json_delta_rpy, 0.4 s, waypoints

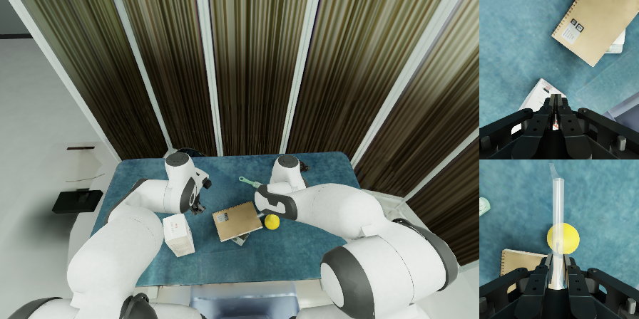R 458 -120 171, 2 3 -100, -86 -51 -3, 14. L 394 219 243, -1 1 -100, -54 -84 0, 1. Camera -45 15 1099, 64 2 -77, 2 -100 -1

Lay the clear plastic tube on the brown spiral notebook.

{"right": {"position": {"x": 43.9, "y": 148.9, "z": -26.2}, "rotation": {"roll": -1.4, "pitch": 1.1, "yaw": -8.3}}, "left": {"position": {"x": 0.1, "y": 0.4, "z": 0.1}, "grip": 0.00}}
